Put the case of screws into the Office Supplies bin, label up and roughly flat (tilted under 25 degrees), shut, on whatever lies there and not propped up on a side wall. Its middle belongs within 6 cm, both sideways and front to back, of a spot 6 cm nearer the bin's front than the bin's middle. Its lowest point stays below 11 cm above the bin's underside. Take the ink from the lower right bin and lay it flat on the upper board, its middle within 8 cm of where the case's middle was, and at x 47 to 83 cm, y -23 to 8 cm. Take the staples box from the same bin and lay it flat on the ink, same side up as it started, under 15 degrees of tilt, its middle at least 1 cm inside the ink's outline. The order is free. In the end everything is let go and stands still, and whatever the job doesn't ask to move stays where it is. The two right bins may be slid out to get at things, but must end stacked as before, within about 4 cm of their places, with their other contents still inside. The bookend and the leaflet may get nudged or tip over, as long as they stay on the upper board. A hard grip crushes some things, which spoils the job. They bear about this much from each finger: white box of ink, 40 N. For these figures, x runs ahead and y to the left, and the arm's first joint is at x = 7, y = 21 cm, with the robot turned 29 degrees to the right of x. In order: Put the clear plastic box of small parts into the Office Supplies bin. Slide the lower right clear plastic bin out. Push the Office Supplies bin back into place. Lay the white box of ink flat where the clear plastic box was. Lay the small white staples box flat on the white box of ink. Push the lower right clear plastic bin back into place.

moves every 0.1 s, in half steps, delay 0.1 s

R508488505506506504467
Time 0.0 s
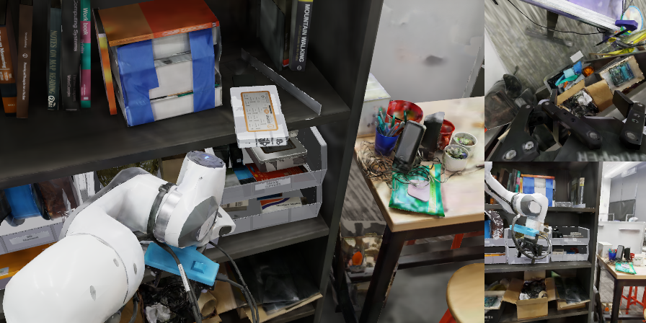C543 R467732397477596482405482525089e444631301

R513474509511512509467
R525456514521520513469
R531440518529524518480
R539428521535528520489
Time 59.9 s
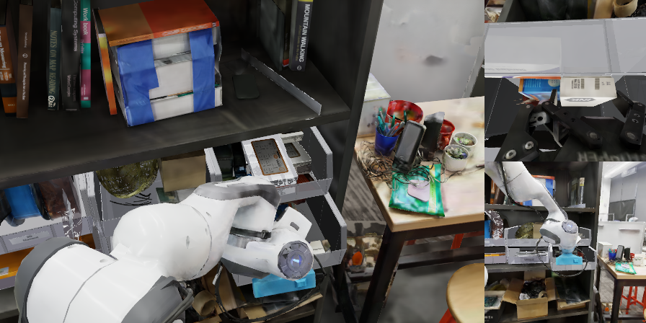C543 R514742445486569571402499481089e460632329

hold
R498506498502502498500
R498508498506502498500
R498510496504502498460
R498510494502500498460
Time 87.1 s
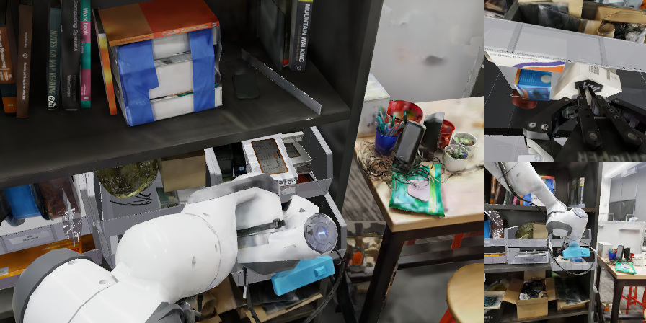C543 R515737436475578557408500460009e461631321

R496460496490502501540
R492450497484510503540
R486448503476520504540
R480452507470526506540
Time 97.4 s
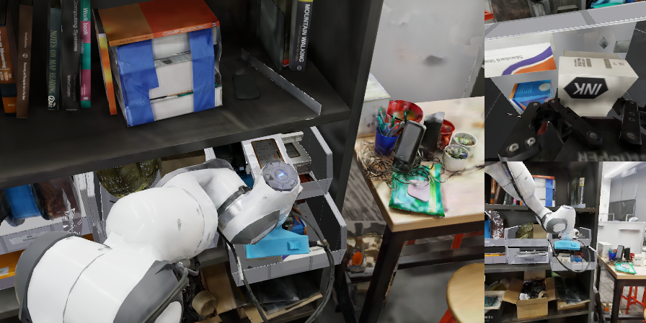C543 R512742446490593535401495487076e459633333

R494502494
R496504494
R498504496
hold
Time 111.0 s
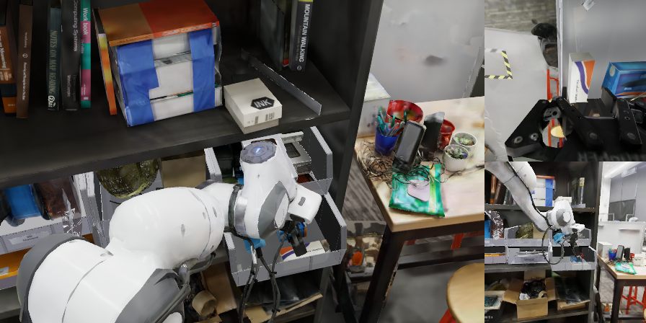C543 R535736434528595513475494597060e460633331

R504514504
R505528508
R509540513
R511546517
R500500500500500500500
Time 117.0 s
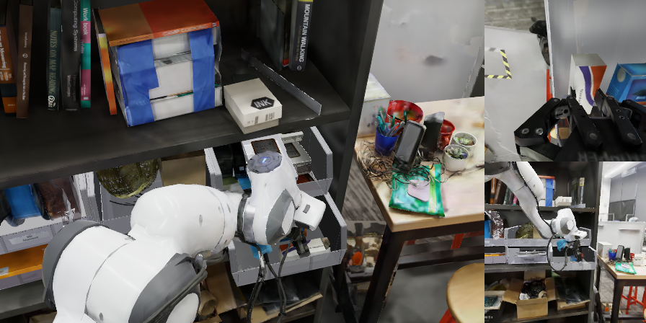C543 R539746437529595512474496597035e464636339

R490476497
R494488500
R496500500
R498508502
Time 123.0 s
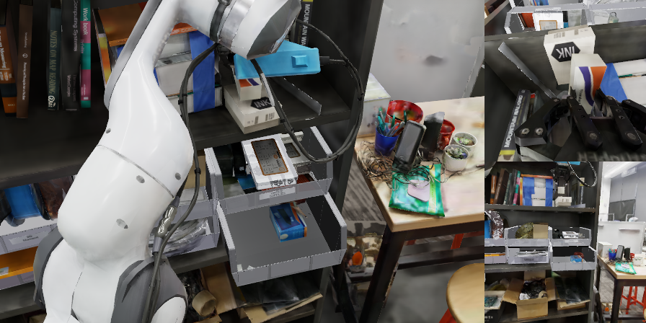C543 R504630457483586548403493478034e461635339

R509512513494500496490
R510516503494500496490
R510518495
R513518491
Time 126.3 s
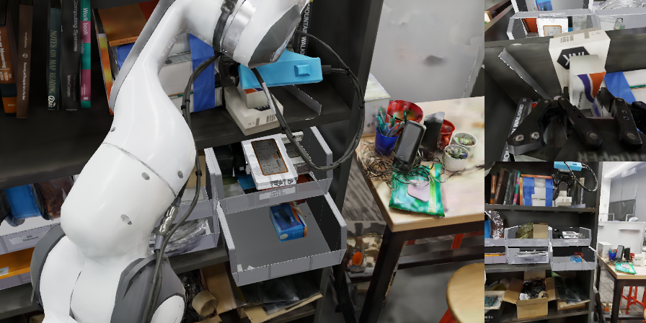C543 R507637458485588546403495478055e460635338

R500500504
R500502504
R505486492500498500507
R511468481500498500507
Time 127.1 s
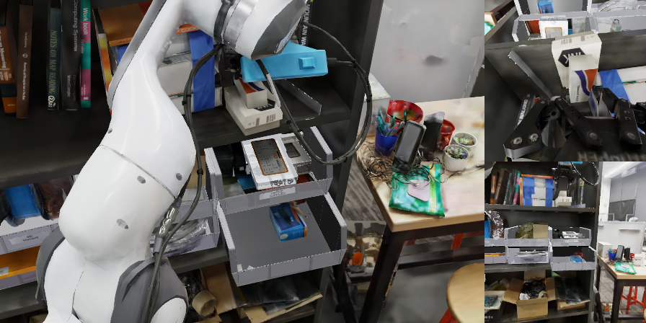C543 R509629452486587547402495479062e461635337

R539496386514470503500
R537508362516464505500
R534514344519460509500
R528518337521458509500
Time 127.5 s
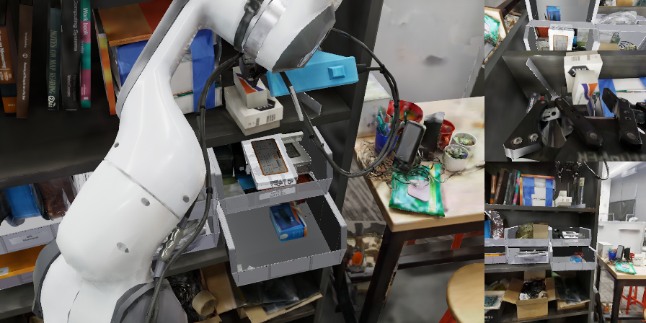C543 R516626439483585550405499469062e462633329

R522538343521458509487
R519554355523458510487
R511592392521466509490
R505624424519474509500
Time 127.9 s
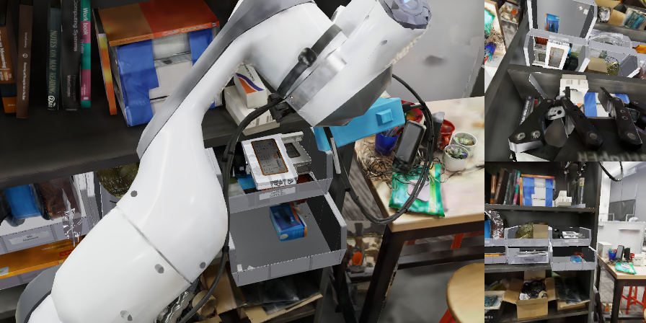C543 R524629417473580553411500455049e463631312

R499650460517484509500
R495664482516490507500
R491668491514492505500
R489666491514494503500
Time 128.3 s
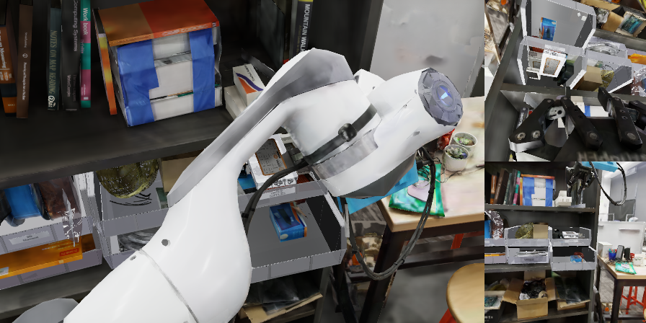C543 R528648411465574557414498450049e462632300

R491662489514496501500
R493658488514496501500
R495654488516498503500
R497652488516498503500
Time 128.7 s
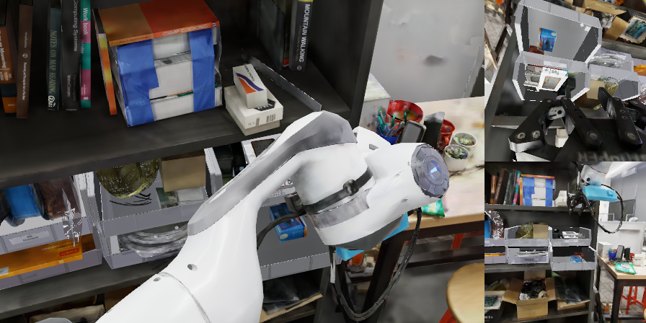C543 R530672410464572559414498449049e461633295

R499650490518500505500
R499650492518500505500
R498648498518504503500e506500502
R498650504518510503500e509498513
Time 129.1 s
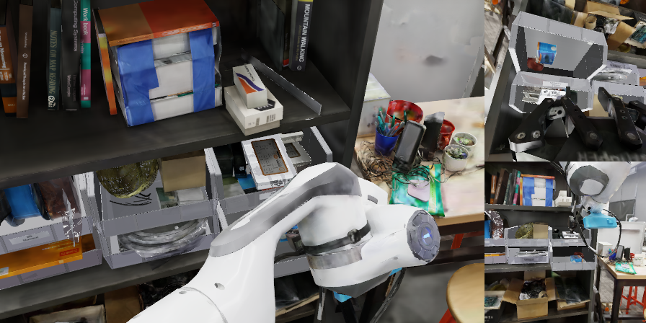C543 R531695409462568563413498450049e462633294

R497654510516516501500
R497658510514522501500
R495658510514524501500
R494658508512528501500
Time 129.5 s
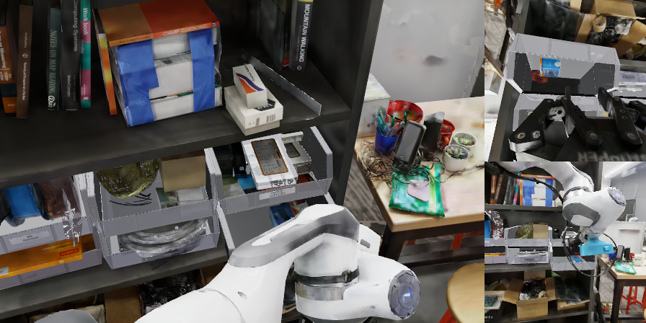C543 R532717410467563570409499459049e464632298

R491648511510526499500
R491640515508526499500
R488606533506518496500
R487578547502510494500
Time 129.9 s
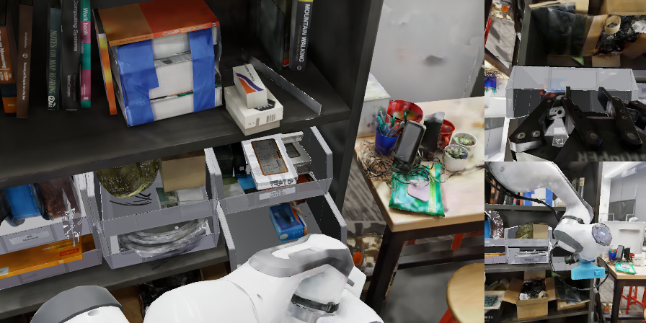C543 R531737413476557578404498472049e466632306

R493548540500504494500
R500526524499502492500
R511512509501500492500
R514500501502500494500
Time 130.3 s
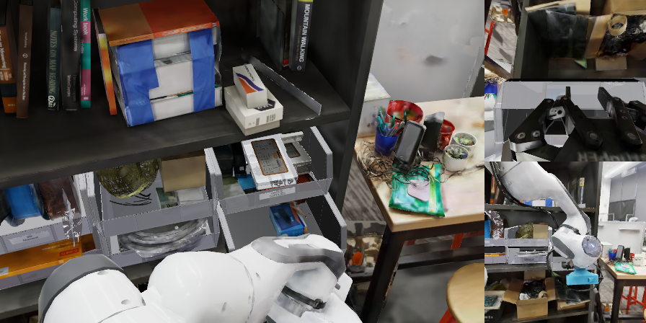C543 R528745418478558578403497475049e467632317

R512496499504500494500
R508496499504500496500
hold
hold
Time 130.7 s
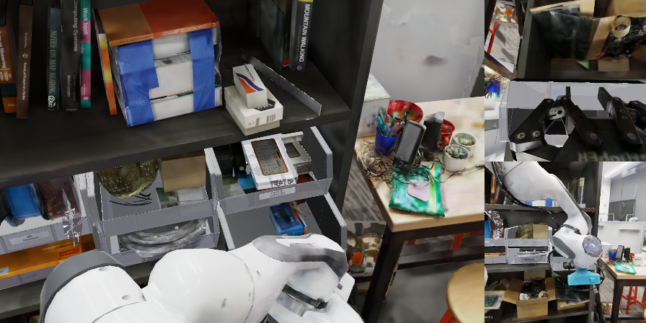C543 R530745418480558579403500476049e466632318

R496498502
R494498502
R496498500
hold
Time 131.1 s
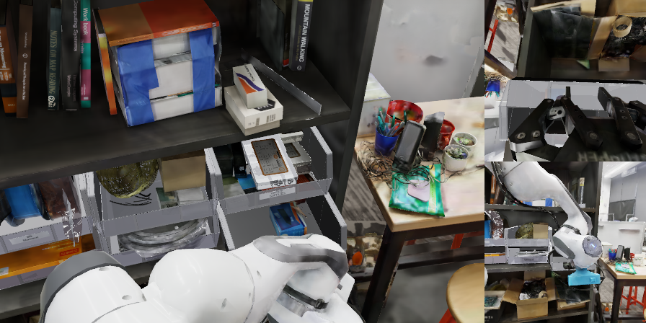C543 R530745418480558579403500475049e466632318

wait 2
R497500512
R494502532
R489504549
R486508561
R488514565
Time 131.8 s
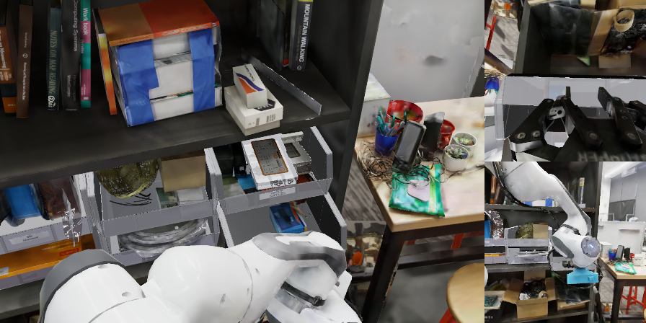C543 R528744422480556580403499476049e466632320

R486514567
R479512575
R473512582496496498500
R471512584
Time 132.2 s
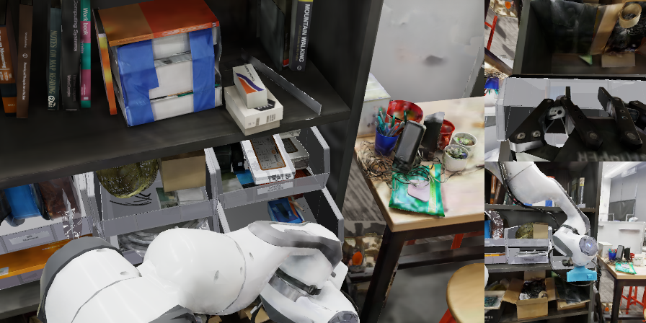C543 R528745429481556581403500477049e464633327

R471512582
R471512576
R473512570
R476510569
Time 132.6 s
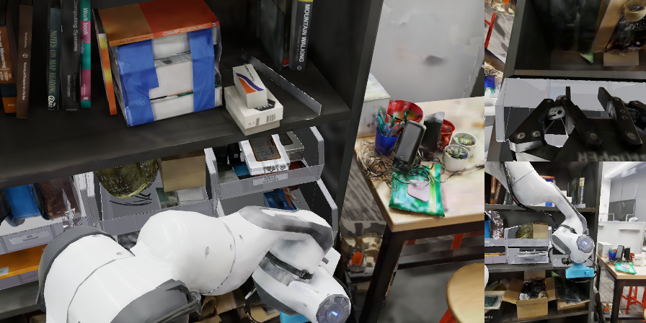C543 R526745436481556580403501476049e462634333

R474510568
R468508568
R463510570
R459510574496496504500
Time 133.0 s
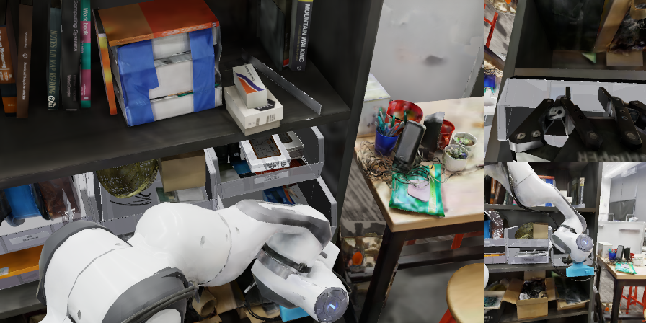C543 R526745439482557580403502477049e461635337

R455510581496496504500
R452512589496496506500
R450512593496496506500
R450512595496498506500
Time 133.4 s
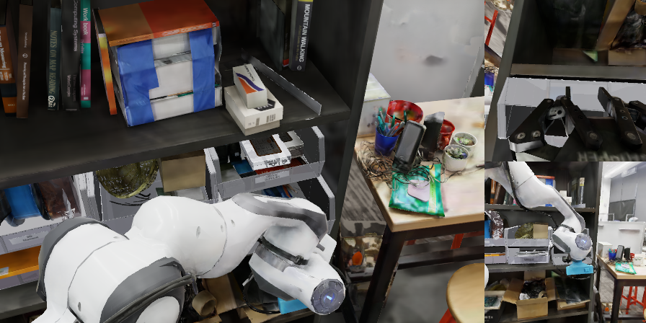C543 R525745444482557581403503477049e460636340

R450514597496498506500
R451514601496498506500
R449512607496498506500e474530568
R444514621496498506500
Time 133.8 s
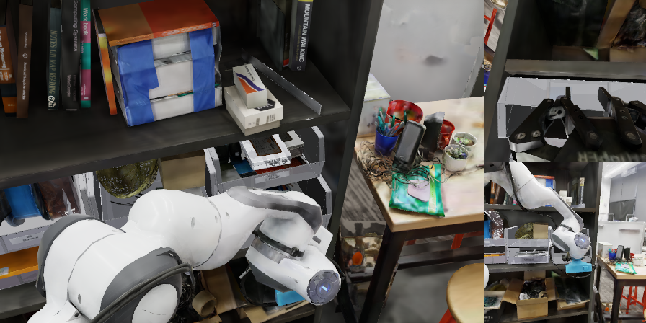C543 R524745449482556581403503477049e458637344

R446516619494496506500
R454520599494498506500e476534567
R447518615496498506500e475538575
R446522619494498506500
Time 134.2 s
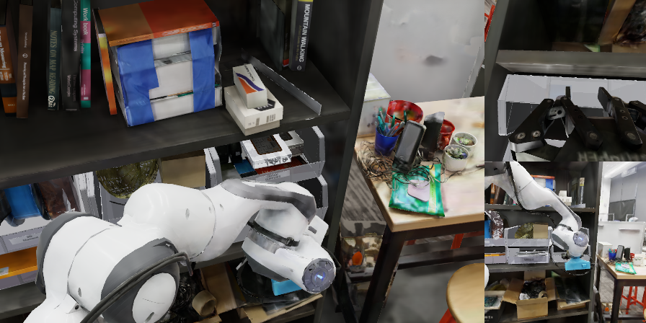C543 R522744456482556581403503476049e457638347

R453526601494498506500e475538573
R453524601494498506500
R456526585494498506500
R452526591494498508500e480536561
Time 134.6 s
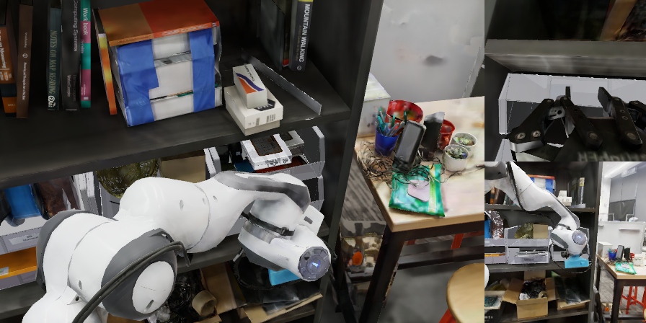C543 R521743461482556581403504476049e456640351

R452528595494498506500
R456530585494498506500
R461526572494500506500
R460522568496500506500
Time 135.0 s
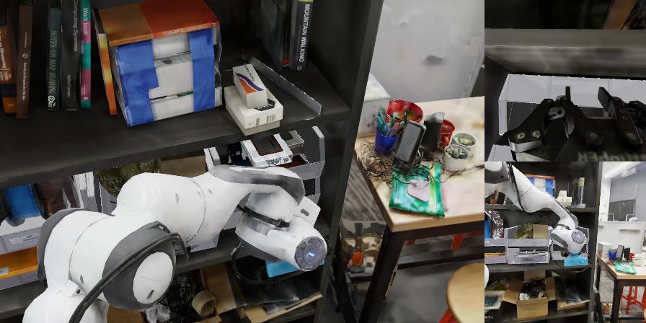C543 R519744466482557580403503476049e455642354

R455522575496498506500e485530547
R455524571495498508500
R455524569496498506500
R456522565496498506500
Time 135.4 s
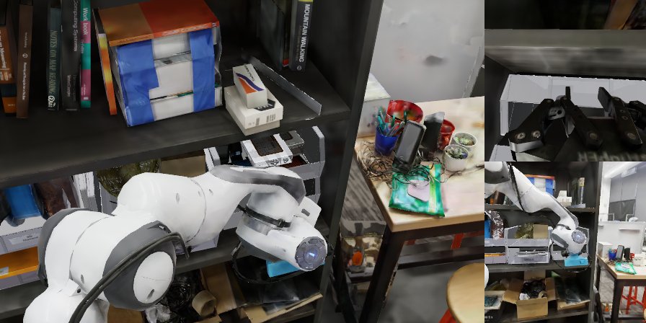C543 R520744466482556581403503476049e455642354

R456522561496498506500
R500500500500500500500
hold
R498500498
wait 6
R498502498
R498504498
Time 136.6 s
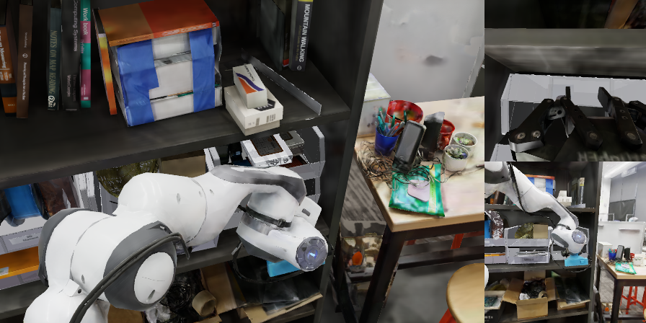C543 R520744466482556581403503476049e455642354

R498504498
R498504498
hold
hold
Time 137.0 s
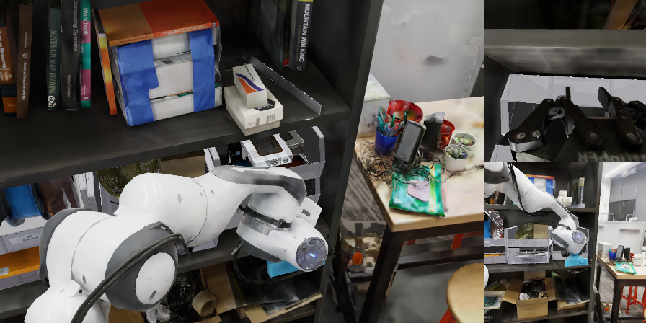C543 R520744466482556581403503476049e455642354

hold
R500498470
R504496442498502502500
R506488410496502504500
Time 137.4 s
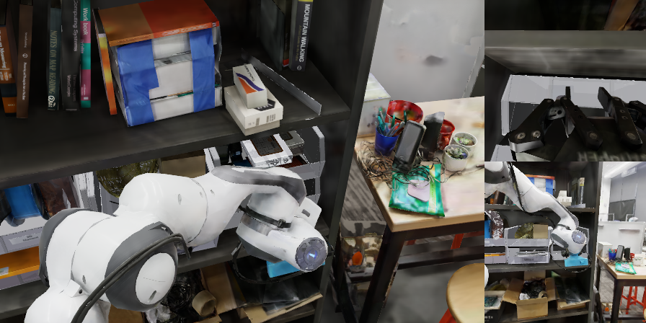C543 R520744465483557580403504477049e456640351

R509480388496502506500
R510458374496502506500
R507440366498502506500
R502432376497500508500
